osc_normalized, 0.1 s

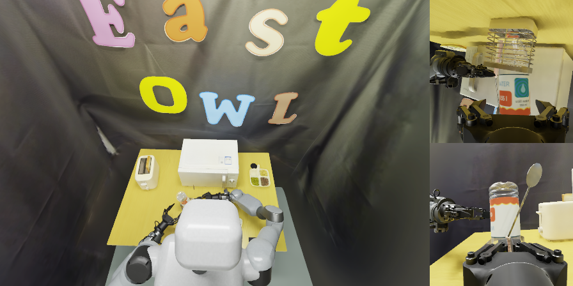R 409 103 119, -14 99 -1, 99 14 -6, 9. L 342 199 156, 84 -54 -7, 52 84 -15, 88. Camera -72 -51 1382, 62 2 -78, 3 -100 0

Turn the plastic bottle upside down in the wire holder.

[0.000, -0.001, -0.008, 0.000, 0.000, 0.000, 1.00, 0.000, 0.000, 0.000, 0.000, 0.000, 0.000, -1.00]
